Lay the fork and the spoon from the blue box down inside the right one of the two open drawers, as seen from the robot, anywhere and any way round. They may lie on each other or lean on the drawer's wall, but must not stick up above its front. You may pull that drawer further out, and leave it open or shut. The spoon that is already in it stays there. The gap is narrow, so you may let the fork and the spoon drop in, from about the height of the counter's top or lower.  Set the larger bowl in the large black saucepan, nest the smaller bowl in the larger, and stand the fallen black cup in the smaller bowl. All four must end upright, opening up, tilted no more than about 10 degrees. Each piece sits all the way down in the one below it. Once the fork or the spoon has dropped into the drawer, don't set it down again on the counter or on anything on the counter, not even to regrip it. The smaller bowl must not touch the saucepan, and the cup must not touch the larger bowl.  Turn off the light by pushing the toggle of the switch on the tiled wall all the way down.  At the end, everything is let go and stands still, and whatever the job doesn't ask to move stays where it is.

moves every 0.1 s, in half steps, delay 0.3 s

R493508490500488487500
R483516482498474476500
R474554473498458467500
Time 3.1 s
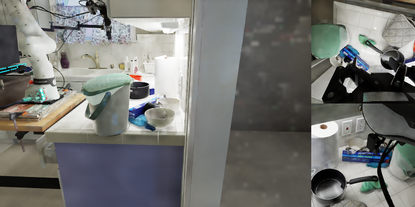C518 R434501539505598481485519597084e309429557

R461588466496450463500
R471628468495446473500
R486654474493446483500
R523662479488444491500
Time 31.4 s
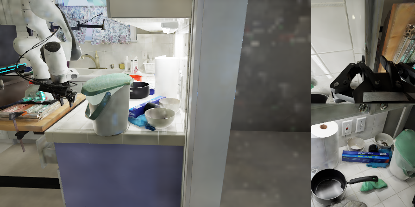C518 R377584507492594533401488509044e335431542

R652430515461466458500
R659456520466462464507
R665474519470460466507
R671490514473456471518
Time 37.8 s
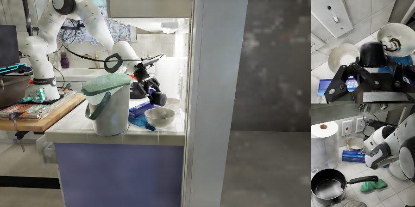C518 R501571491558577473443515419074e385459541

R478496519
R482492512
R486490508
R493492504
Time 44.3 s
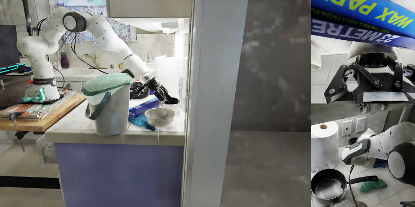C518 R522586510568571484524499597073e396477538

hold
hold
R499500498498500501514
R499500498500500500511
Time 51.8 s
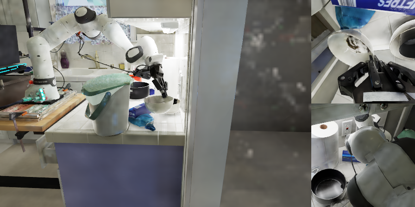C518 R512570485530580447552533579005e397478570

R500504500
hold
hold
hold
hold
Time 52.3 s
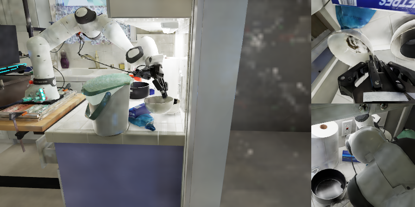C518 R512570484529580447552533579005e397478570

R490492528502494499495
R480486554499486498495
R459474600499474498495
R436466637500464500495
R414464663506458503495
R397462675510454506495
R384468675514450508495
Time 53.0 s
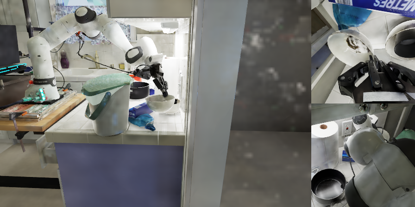C518 R513568493536577448545535582005e394474574

R376476674517448511495
R370482671520448512495
R366482671521446514495
R367472670522446511495
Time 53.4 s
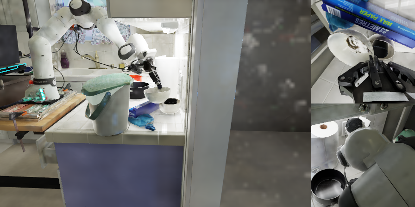C518 R504564517544579458526534590005e383460579

R368462672521444509495
R374452674520444507495
R376446674517444507495
R383448678515446508495
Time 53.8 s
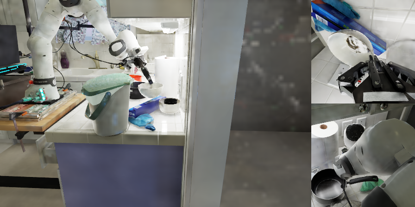C518 R491562539547584474501528596005e370446576

R386456679512448509495
R389478677506452511495
R393498677502460508495
R396522659502468504495
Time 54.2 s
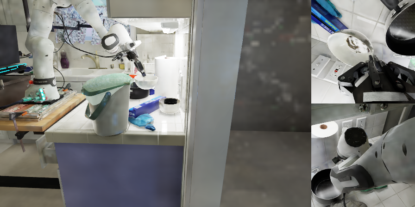C518 R481554560550586489479524595005e357437570

R400540643500476500495
R417572602503484496495
R435596572503492494495
R456610540504496495495
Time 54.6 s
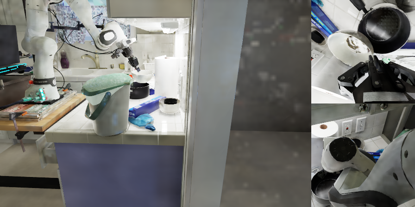C518 R468553587550587497459526587005e349433568

R472616520
R483596514
R488576511
R492558511
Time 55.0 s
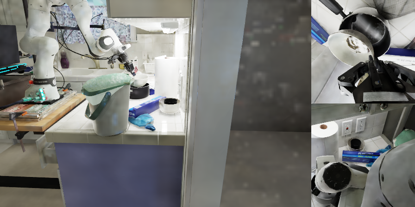C518 R461565595552586500456527586005e351436577

R497546511
R498530508
R495520507
R496510509
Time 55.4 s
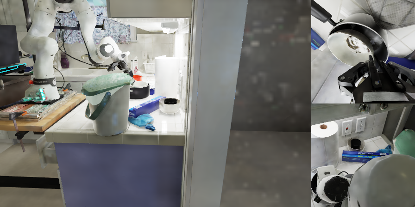C518 R460575595552586500455528585005e357442587

R494504510
R494502510
R491502509
R491504509
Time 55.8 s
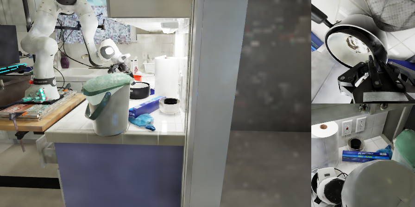C518 R461578595552586499455528585005e359444589

R489504506
R489504504
R491502500
R493500499
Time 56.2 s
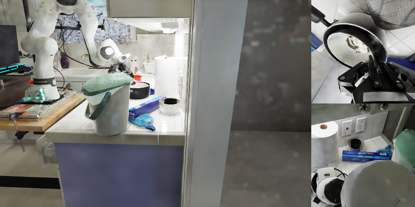C518 R461578596552585500456526586005e359444589

R497498499
hold
hold
hold
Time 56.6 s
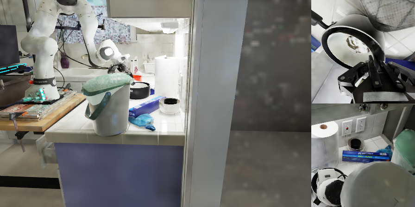C518 R460578596552585501456526586005e359444589

hold
hold
hold
hold
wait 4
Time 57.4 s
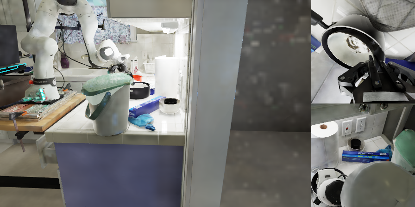C518 R460578596552585501456526586005e359444589

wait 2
R498502496
R498502496498500501514
R499500494498500501512
R495474498498500501511
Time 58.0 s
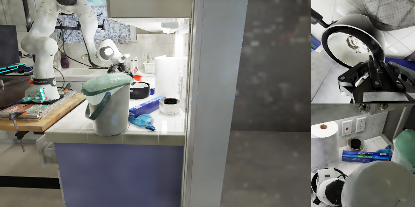C518 R460578597552585501456526586005e359444589

R488448500
R496438480504512503500
R500436459507520505500
R523454421510532506500
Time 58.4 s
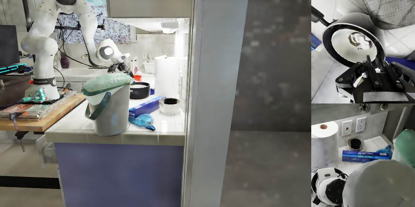C518 R461575596553585502456526586017e357442586

R543470390513540507500
R561494369512546505500
R575510361511550503500
R582522362511552503500
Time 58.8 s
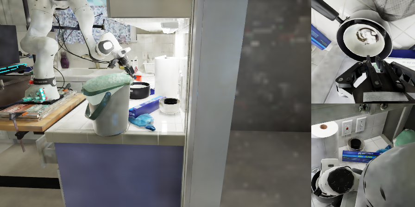C518 R465565587553585499468521592017e355438577

R584534365511552503500
R588542365513554502500
R590550364515554503500
R588558365515552503500
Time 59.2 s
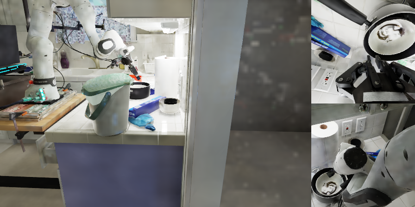C518 R475563564552585492493513599017e360438567

R588564365515548503500
R587568364518546504500
R588570365521544505500
R587570364524544503505
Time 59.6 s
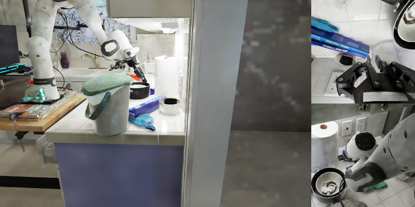C518 R487564541550585486519505598017e369442560

R587568364528542501505
R581568374530538500505
R576568384531536499500
R564568413528528501500
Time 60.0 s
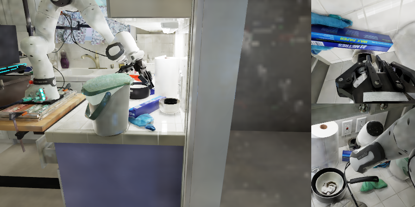C518 R497567518548586484541494591021e377449549

R556566435523522501500
R542562473517512502500
R530558500511506503500
R519554515509504504500
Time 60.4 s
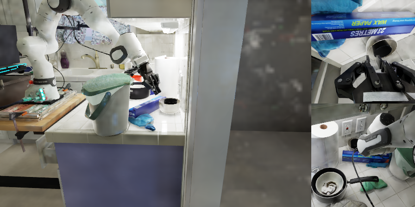C518 R505570499548587486554483582022e382455538

R513552520507502505500
R508550519507504505500
R506550515507504505500
R506546511506504506500
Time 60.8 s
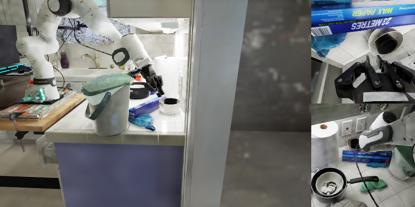C518 R508571497549586487555481581022e384459534

R506534506505504504500
R505516502
R504502503
R501494502
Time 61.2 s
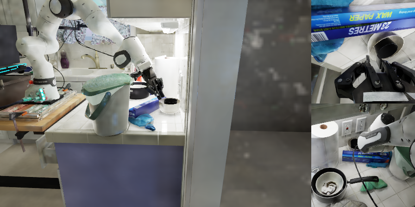C518 R508577498547588489556480580022e385461534

R497492504
R495494503
R494496501
R493496499
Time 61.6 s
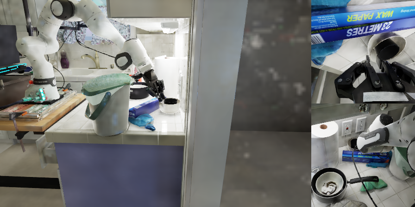C518 R509577499547588489557480579022e386463534

R493496499
R493496499
R493496499
R493498499
R493498499
R493500499
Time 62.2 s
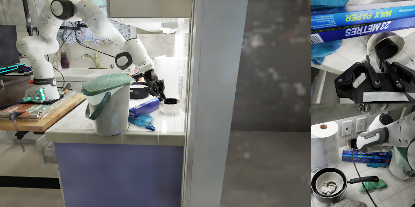C518 R509577499547588489557479579022e386463534

R494502501
R496502500
hold
hold
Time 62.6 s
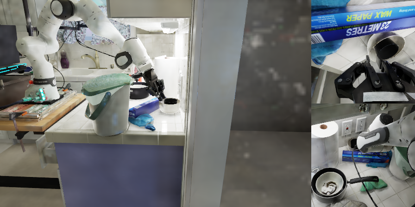C518 R509577499546588489557480579022e386462534

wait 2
R507518496504494498500
R511536492507490496500
R518550490507490496500
R522560486506492494500
R527548487503496494500
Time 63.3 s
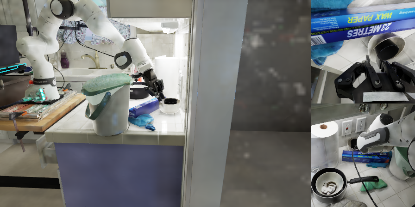C518 R508578499546588490557479580022e386463533

R532530492502496492500
R530524497502496495500
R526524497502496495500
R523524496502496495477
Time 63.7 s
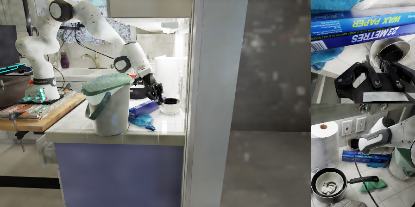C518 R508582498546588492556478580022e387465530

R523522496502496495477
R521516493502498495480
R515510490501500497490
R508484493
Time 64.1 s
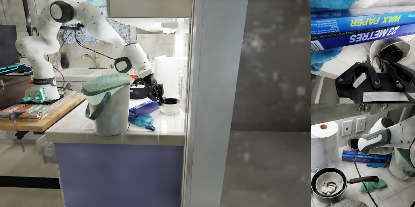C518 R509584499547588493554477581009e387467529

R504460498502500499500
R494432506496502493500
R486406512493502488497
R477400517491504487497
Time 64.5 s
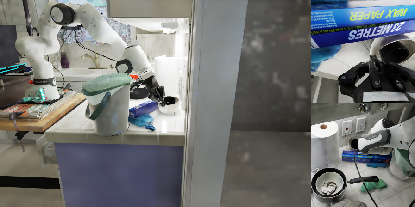C518 R511585497548587493554476581003e388468528

R465404524491504487497
R462426523493504492497
R464446517495506496497
R475452513498506496497
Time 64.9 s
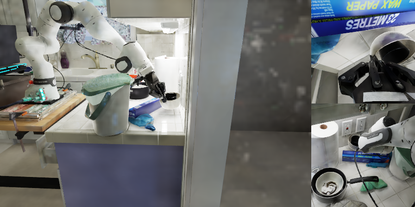C518 R512576497554584491552476582003e386465529

R478460510499506498497
R480464509
R481466506
R481470508
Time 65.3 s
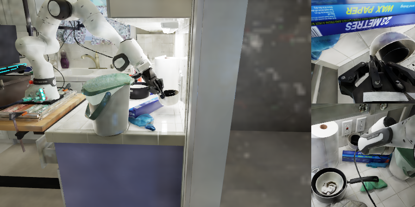C518 R511574498555583490552476582003e384462531

R486476508
R489484506
R495494503
hold
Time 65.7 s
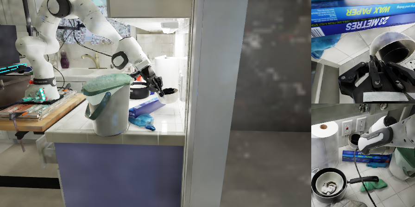C518 R509570499555583488553476581003e383459532

R503506496
R505506497
R508506498
R508504498
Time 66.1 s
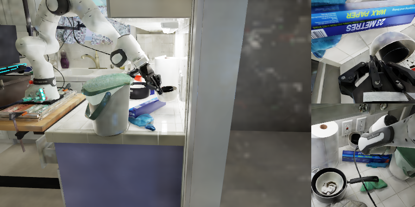C518 R507569499555583488554476581003e382457533

R508504498
R508504498
R508504498
R508504498
R508502498
R508500498
R506500499
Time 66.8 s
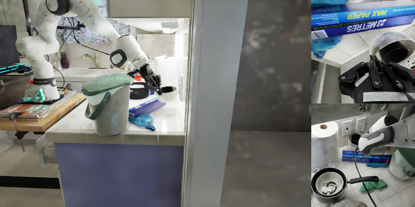C518 R507569499555583488554476581003e382457533

hold
hold
hold
hold
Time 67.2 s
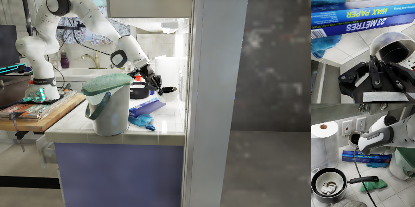C518 R508570499555583488554476581003e382458533

hold
R479488520497494499497
R458476539496490500497
R419458565492482502497
R384442584489478506497
R357430601489472508497
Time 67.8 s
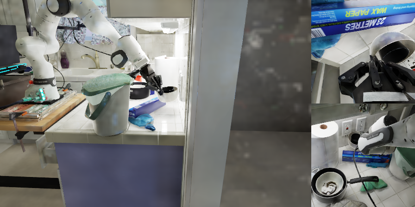C518 R508569500556582488553476581003e381456534

R339428610489470513497
R340438624488466516497
R344450631487462518497
R359468643488460520497
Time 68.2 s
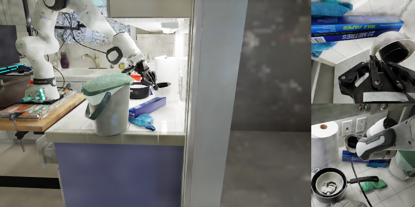C518 R498562514556582492543479588003e373448538

R375482648490460519497
R395492650492460518497
R410500649492460515497
R417506641496462514497
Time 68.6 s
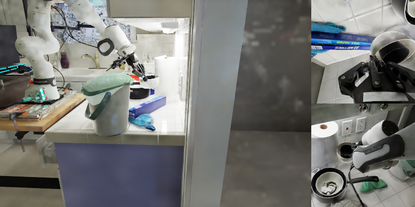C518 R483556537553585499526485595003e361438545

R421510632497464511497
R433542591498472508497
R444570551497480504497
R458588511496490502497
